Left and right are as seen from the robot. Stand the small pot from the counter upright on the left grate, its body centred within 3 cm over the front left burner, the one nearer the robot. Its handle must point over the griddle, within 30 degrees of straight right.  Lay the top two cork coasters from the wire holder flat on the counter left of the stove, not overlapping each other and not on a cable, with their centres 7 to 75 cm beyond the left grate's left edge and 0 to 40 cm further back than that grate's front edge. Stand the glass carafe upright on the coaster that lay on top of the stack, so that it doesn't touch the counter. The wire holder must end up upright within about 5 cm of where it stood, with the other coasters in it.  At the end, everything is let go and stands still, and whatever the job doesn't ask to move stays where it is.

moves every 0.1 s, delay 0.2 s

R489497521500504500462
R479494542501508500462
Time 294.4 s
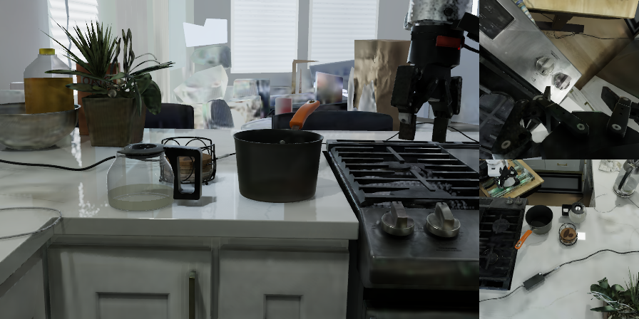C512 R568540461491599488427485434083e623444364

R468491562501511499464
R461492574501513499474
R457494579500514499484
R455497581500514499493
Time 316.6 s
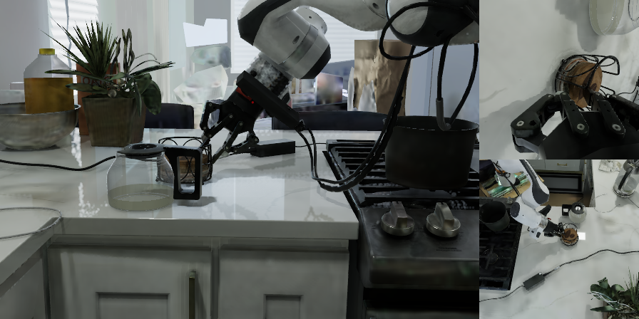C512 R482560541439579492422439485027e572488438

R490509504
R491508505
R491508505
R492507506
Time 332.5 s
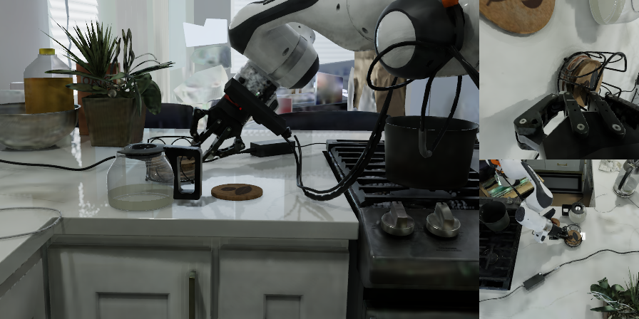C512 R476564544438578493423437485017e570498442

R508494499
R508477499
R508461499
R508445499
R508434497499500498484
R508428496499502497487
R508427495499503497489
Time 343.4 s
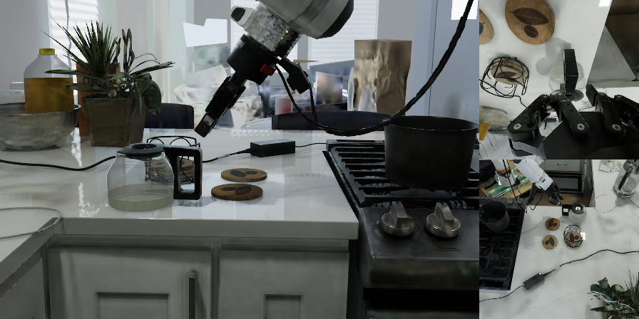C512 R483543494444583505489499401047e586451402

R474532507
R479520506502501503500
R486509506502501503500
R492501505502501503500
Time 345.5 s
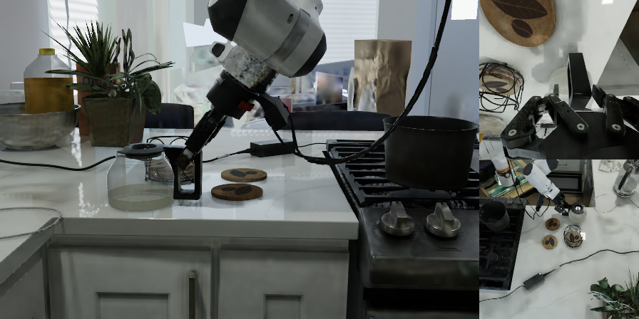C512 R475555496443582506489500401047e580456409

R501500499500500500462
R500499499500500500471
R500496499500500500473
R500493499500500500473
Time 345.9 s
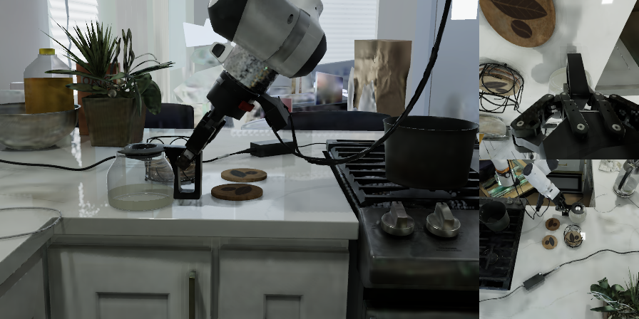C512 R475555496443582506489499401027e580456409

R500485499500500500473
R500477499
R500467499
R501459499
R501464498
R502473498
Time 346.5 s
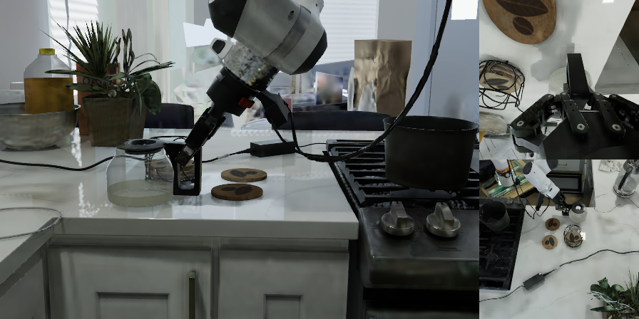C512 R475551497442581507489501401027e581455408

R503483498
R503489499498501497490
R503491499498501497490
R502491500
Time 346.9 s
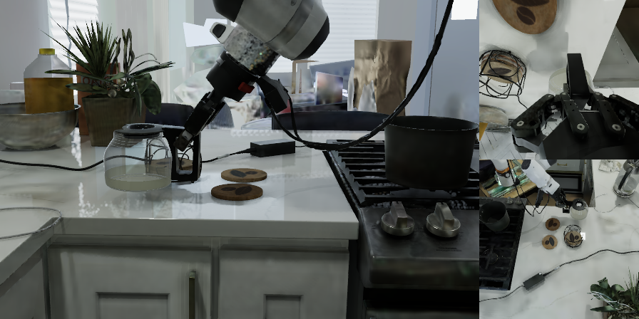C512 R475546496442581507489501401027e582453406

R500491499
R499495499
R498498499
R498501499
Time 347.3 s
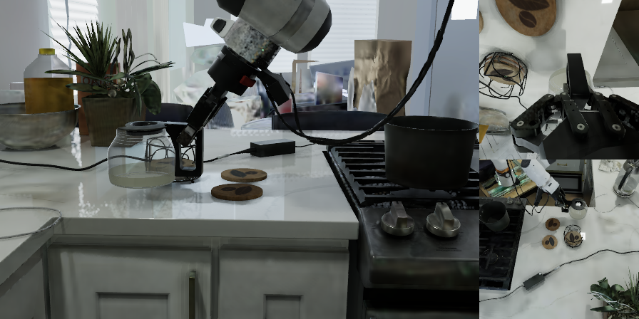C512 R476544496443582507488500401027e583453406

R498502500
R499502501
R500502501
R500502501
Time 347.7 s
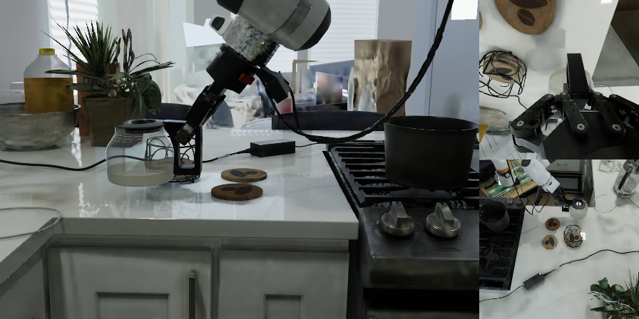C512 R475544496443582506488500401027e583453405

R500502501
R500502501
R500502501
R500502501
R522502510
R544502518
R564501525
R577498527500500501490
R580494524
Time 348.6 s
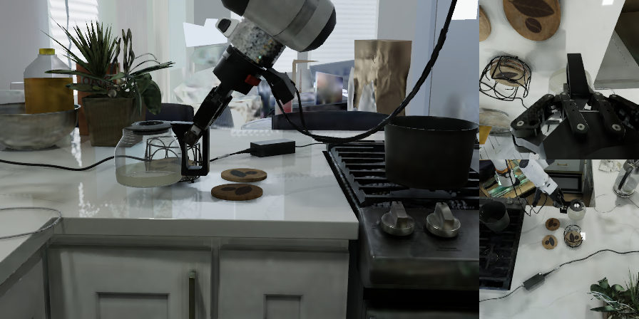C512 R483546501445583507487500401027e585452406

R578492519
R568496513500499503490
R559501510500499503490
R537510502500499503490
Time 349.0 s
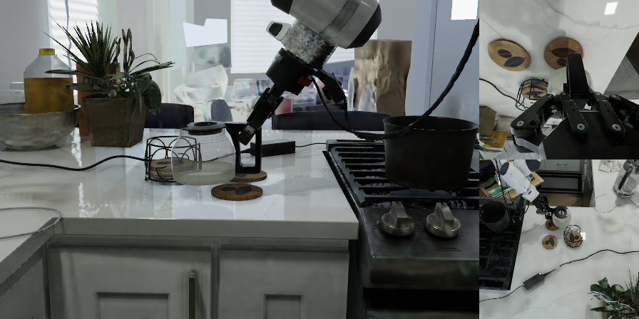C512 R507546512446584508486500401027e590451407

R518516496500499503490
R504517492500498504490
R497515492500498504490
R496510496501499503490
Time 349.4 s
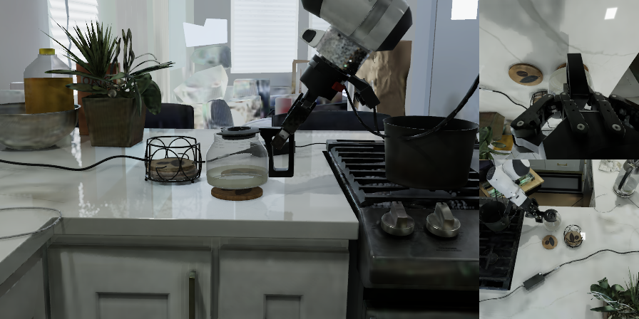C512 R517550513446584507485499401027e593450407

R496505499502500503490
R497503500502500502490
R497503500502500502490
R497503500502500502490
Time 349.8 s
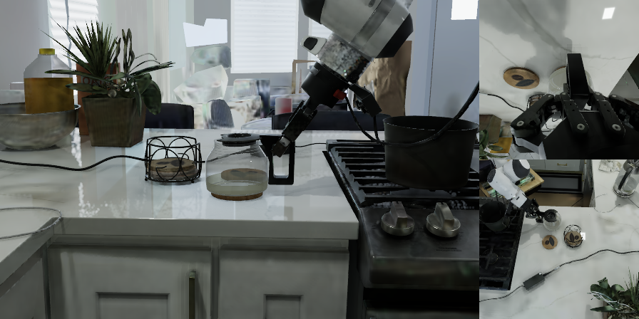C512 R517552512445583506486498401027e593451407

R497503500502500502490
R497503500
R499502500
hold
hold
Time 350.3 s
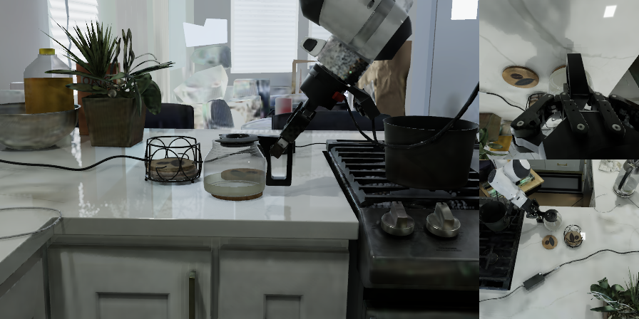C512 R516553512444582507486499401027e592451407

R502500501
hold
hold
hold
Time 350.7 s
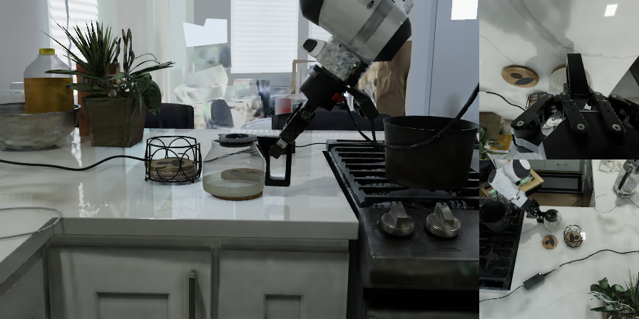C512 R516553512443582508486500401027e592451407

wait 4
R500500499500500500528
R500500499500500500528
R500500499500500500528
R500500498500500500521
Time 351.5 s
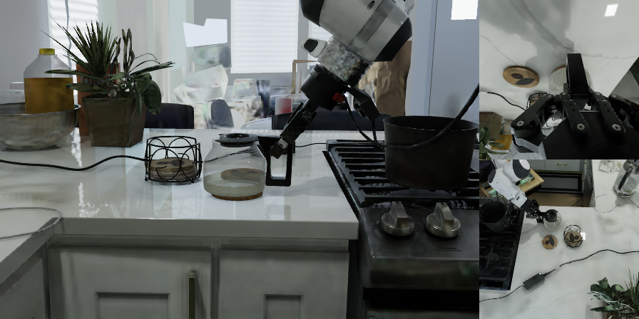C512 R516553513443582508486500401034e593451407

R505492497500500500512
R511484497
R517475496
R521469493
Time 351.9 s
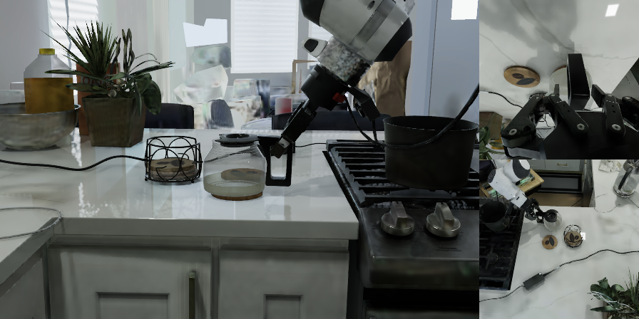C512 R517552513443582509486501401055e593450406

R522459490
R522452487497498499500
R520445487496498499500
R519440487496499499500
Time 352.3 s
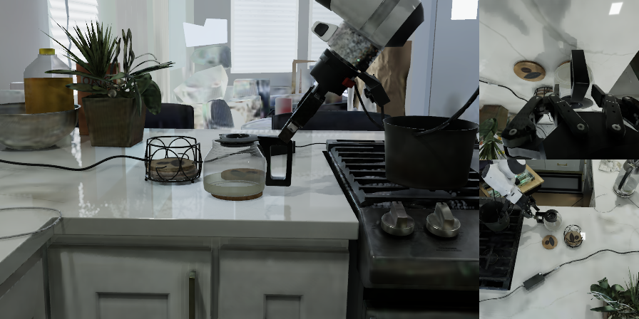C512 R522542514442581511486503401055e596448402

R514455490496500498500
R509473492496500498500
R505490493496500498500
R503499494495500498500
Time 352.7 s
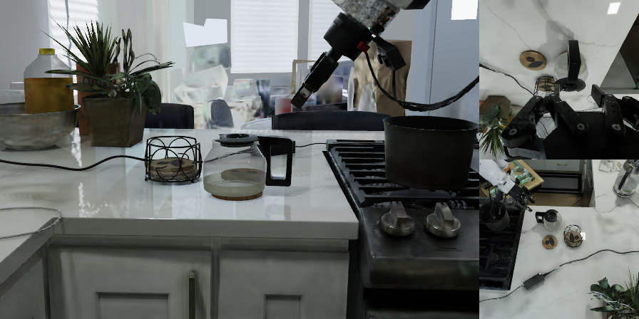C512 R525528513442581511486504401055e599446396

R503502495495500498500
R503502495495500498500
R502500497496500498500
hold
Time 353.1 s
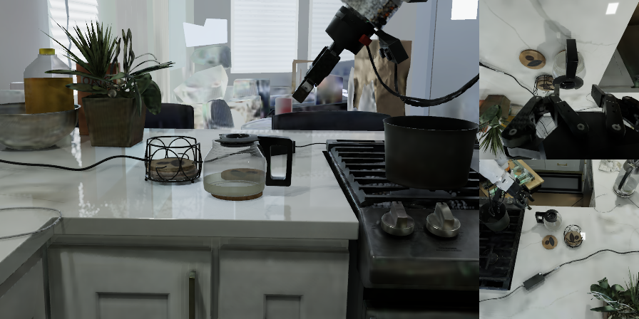C512 R526527511442581509486502401055e600445395

R499497502
R498498502
R498500502
R498502502
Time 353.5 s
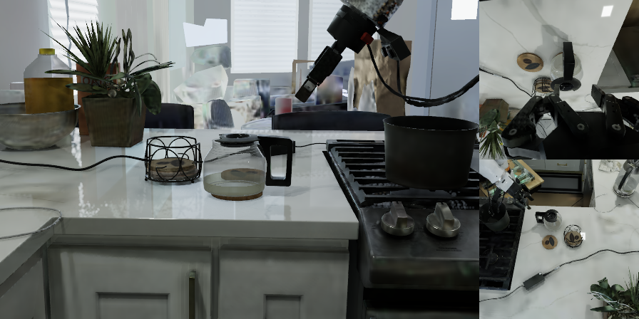C512 R527527511443582507486499401055e600445395

R498502501
R498502501
hold
hold
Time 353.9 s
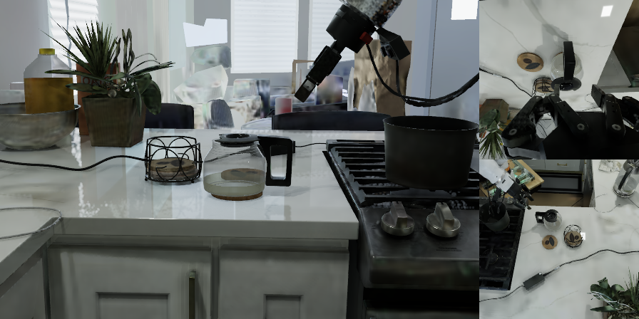C512 R526527511443582507486499401055e600445396

hold
hold
hold
hold
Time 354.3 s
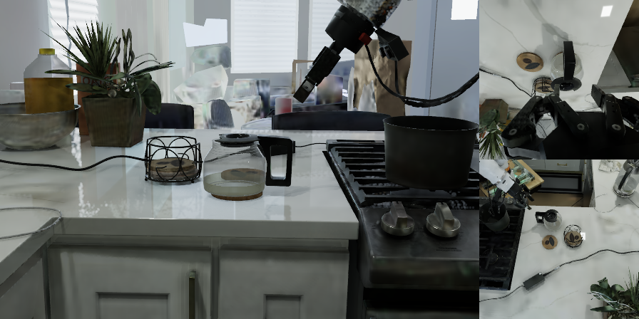C512 R526527511443582507486499401055e600446396

hold
hold
hold
hold
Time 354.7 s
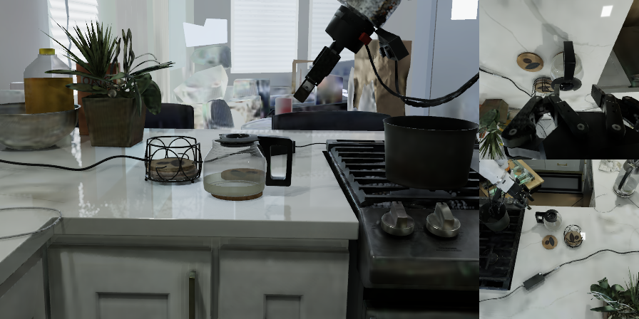C512 R526527511443582507486499401055e600446396

hold
hold
hold
hold
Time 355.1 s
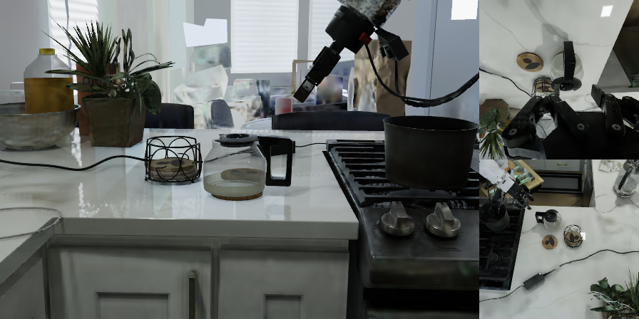C512 R526527511443582507486499401055e600446396

done
